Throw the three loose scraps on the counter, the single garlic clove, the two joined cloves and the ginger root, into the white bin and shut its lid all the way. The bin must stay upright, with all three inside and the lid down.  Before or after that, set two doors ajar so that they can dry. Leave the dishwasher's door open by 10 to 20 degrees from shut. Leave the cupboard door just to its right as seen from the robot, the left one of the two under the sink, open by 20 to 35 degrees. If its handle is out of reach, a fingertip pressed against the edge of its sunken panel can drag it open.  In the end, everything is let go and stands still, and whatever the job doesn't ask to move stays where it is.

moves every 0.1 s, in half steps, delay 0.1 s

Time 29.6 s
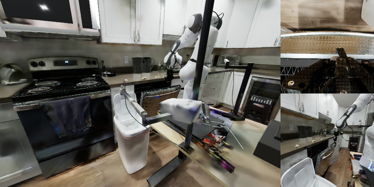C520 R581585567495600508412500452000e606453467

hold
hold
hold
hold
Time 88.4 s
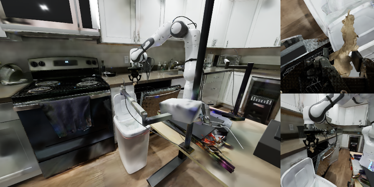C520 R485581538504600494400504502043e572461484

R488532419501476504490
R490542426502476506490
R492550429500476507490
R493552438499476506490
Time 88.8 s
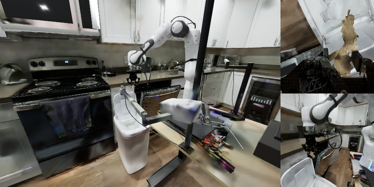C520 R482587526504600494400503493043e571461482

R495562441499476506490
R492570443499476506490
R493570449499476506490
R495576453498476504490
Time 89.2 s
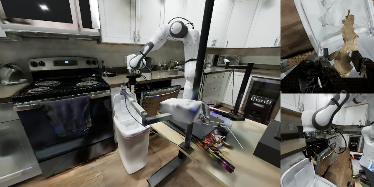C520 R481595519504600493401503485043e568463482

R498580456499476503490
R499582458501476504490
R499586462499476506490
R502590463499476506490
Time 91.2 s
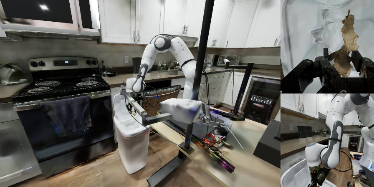C520 R482644500507599491411502454043e543485493

R494516494499490506490
R495516492499490506490
R495514492501492504490
R494508494501492504530
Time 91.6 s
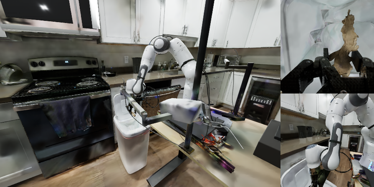C520 R482647499507599491412502452043e542488494

R493502497502494506530
R494498502502494506530
R497496502502496506522
R497496502501496504512
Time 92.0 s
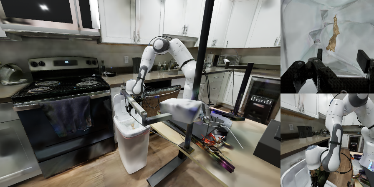C520 R482648499507599491413502451066e541488494

R498496501501496504500
R500496500
R502496499
R504498499
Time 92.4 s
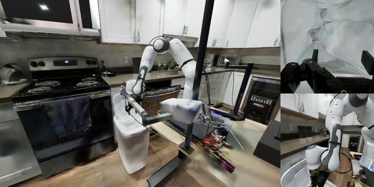C520 R481648499505599491413500450074e541488494

R506498498
R504496499
R504496499
R502494499
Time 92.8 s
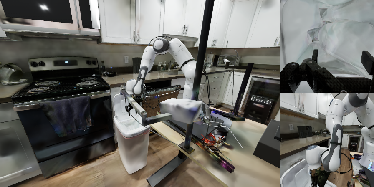C520 R481648499505599491414500450074e541488494

R500494500
R500494500
R500494500
R500494500
R502496499
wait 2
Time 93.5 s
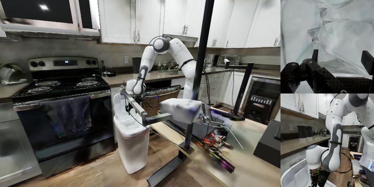C520 R481648499505599491414500449074e542488494

hold
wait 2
R497486507500500500495
R493472512503500501495
R484434527504500502483
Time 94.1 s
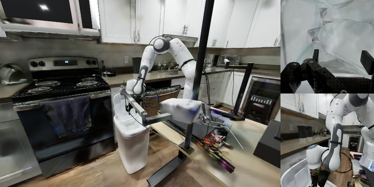C520 R481647499504600492414500449068e543486493

R480402539507500503486
R479372552509500503475
R479354556511500502485
R481346555511498502471
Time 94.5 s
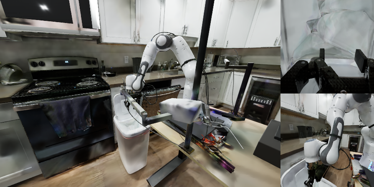C520 R475632506501600496413499450045e548479491

R481346555511498502481
R481352555509498503475
R479358556509498503485
R472378566508500502478
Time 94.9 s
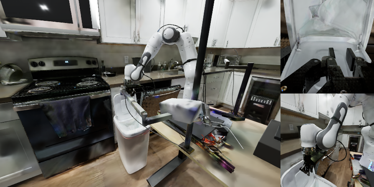C520 R472612514498600502414499450020e557470487

R461394576508500502487
R452426584508500502488
R448456589506498501495
R448478589506498501500
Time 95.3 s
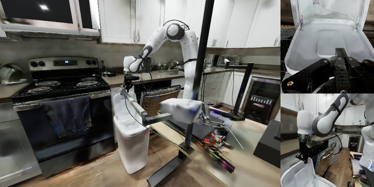C520 R467595524494600508413499450001e563466485

R445496591506498498500
R440510594506498498500
R436520596506498498500
R437540591506498498500
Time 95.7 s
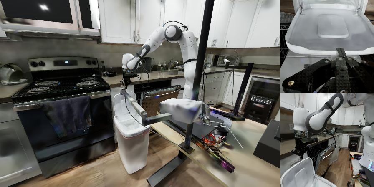C520 R460590537492599511413498451000e560469488

R443556585506496498500
R455584563
R466602543
R472586530
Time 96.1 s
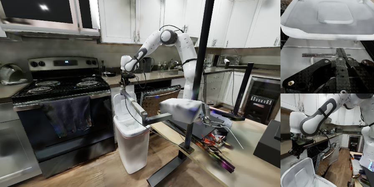C520 R456596545492599513413500450000e555474492

R477588520
R480588513
R491574497503500501500
R501564483502500499500
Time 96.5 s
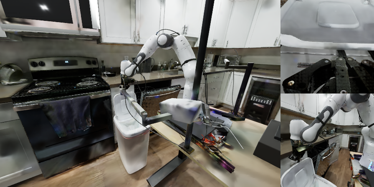C520 R455608546493599512414500449000e550480496

R516544459499502498500
R529528438
R541514423496502498500
R550504412495502496500
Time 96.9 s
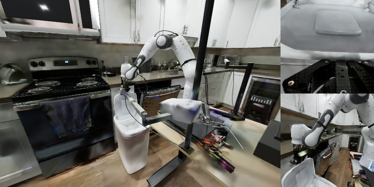C520 R458613539493599511414500449000e550480495

R552498416494502494500
R554506410492504495500
R554512410490504495500
R552514411490504495500
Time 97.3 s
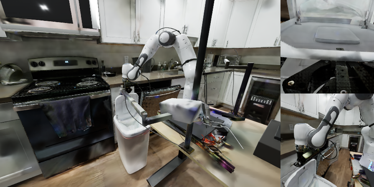C520 R464613529496600508415501448000e552476491

R552526411488504496500
R549532413488504496500
R547536414488506496500
R532526439492506498500
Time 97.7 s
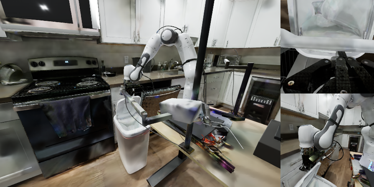C520 R473617515501600502415502447000e554473489

R527532442492506498500
R526540440492506498500
R529550431489506498500
R517542446493504500500
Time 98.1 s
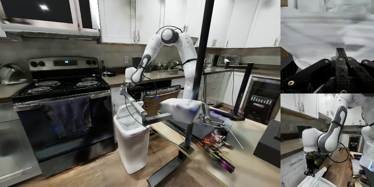C520 R479622507504600498415502448000e554473488

R514554448492504498500
R510566450490506499500e470534524
R512582445489506498500e462546530
R505568456490506499500
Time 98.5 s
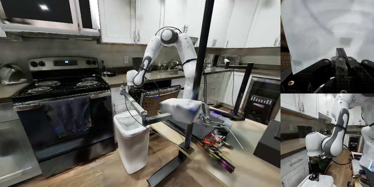C520 R483628501506600495415502447000e553474489

R503576460490506499500
R502580463492506498500
R502582463492506498500
R501592461493504500500
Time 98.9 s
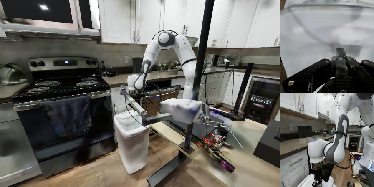C520 R487638494508599490415502448000e548480491

R499600462494504502500
R492582469
R491582475
R490580480500504500500
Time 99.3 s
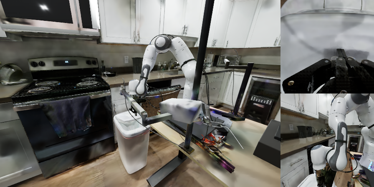C520 R490649489508599487414500448000e543486494

R487574487
R485566491
R482516498503502501522
R479468504504502502522
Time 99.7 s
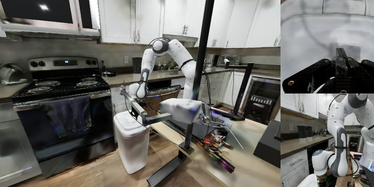C520 R491656487509599486414500448003e540490494

R476412511505502504540
R480370513507502503535
R490340511506502501540
R501326509507504500540
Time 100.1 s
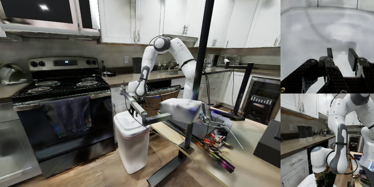C520 R486646489506599488415499448037e543485492

R509346506504504499540
R514374503503506498537
R515422497501504497527
R514460496501502497518
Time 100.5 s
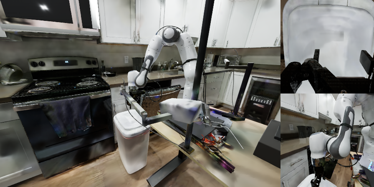C520 R485625491504600492414499448075e555471487

R510486493498502497508
R506498494
R501500494
R497498495
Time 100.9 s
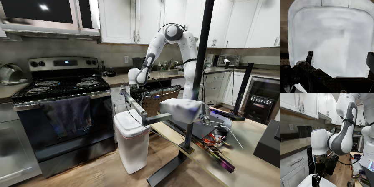C520 R487621491505600492414500449088e559468485

R495498496
R493498497
R493498500
R493500500
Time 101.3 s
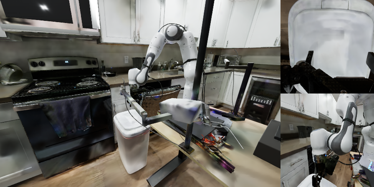C520 R487621490506599491414500449088e559468485

R494502502
R497502499
R498504501
R500504500
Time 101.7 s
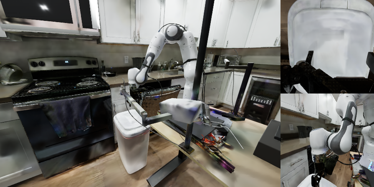C520 R487621490506599491414500449088e559468485

R500504500
R500504500
hold
hold
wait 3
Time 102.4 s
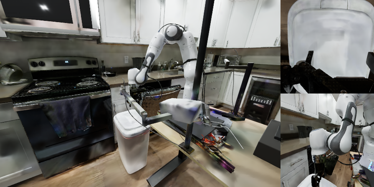C520 R487621490506599491414501449088e559469485

hold
hold
hold
hold
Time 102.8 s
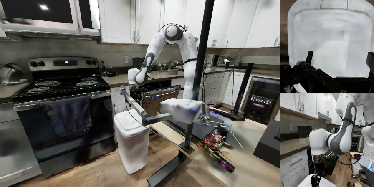C520 R487621490506599491414501449088e559469485

done
